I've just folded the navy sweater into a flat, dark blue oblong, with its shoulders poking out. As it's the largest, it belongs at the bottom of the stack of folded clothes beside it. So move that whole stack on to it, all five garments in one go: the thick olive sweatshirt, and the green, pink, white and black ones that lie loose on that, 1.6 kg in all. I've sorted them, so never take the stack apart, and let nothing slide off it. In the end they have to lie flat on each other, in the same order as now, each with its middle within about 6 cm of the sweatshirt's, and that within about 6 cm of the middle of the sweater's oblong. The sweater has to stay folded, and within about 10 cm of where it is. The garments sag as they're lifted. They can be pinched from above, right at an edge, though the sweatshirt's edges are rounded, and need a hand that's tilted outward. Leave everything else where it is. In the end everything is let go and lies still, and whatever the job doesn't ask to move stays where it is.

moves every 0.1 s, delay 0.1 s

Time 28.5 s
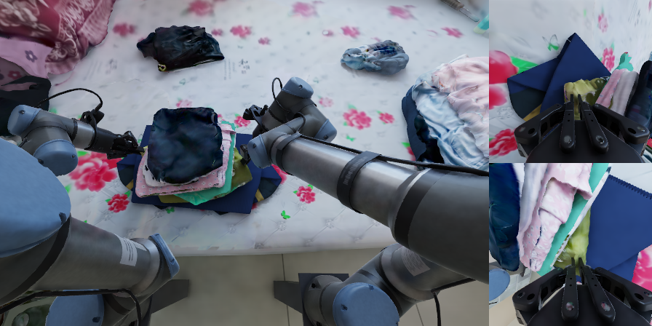C562 R500666337457587476573549547010 L408668348549583525575445536010

R501505499 L501506499
R501505499499500499491 L501506499
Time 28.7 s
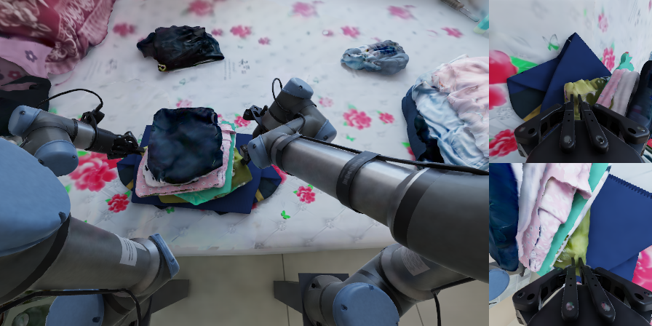C562 R500666337457587476573550547010 L408668348549583525575445536010

R501504499 L500505499
R501503499 L500503498
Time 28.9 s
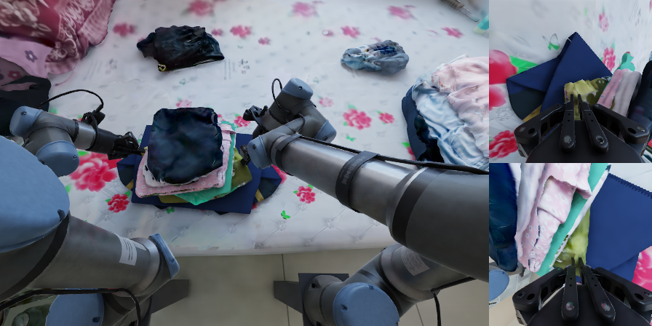C562 R500667336457587476573550547010 L408669348549583525575445536010

R501502499 L500502498
R500502499 L500502498
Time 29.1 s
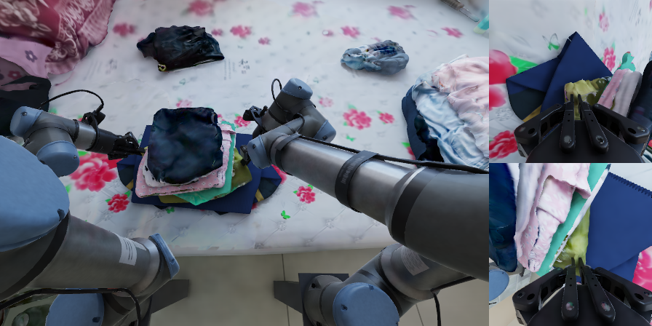C562 R500667336457587475573549547010 L408669348549583525575445536010

R500502499 L500502499
R501502499 L500502499
L500502499
L500502499
L500502499
R500501499499500500521 L500502499499500500520
R500501500499500500521 L500502499499500500520
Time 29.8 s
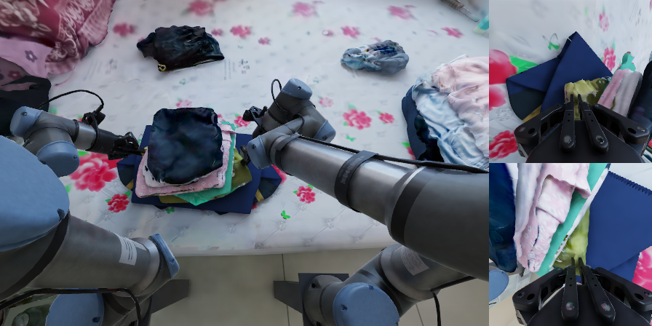C562 R500667336457587475573549547010 L408669348549583525575445536010

R500501500500500500521 L500502499499500500520
R499499501501500501512 L501501499499500500510
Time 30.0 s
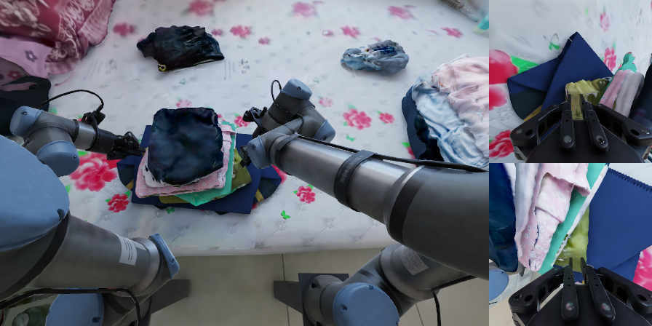C562 R501668336458587474574550546024 L408669348549584525575445536025

hold
hold
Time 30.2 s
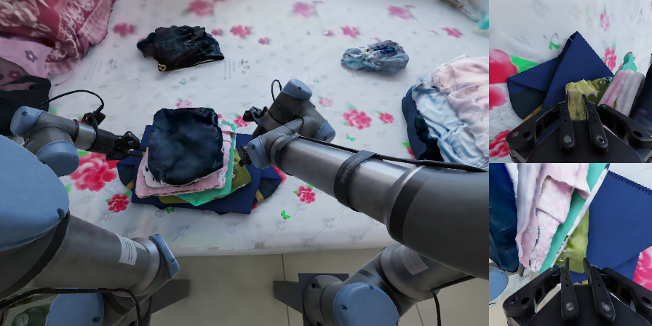C562 R501667336457587475573549547031 L408669347549584524575445537030

hold
hold
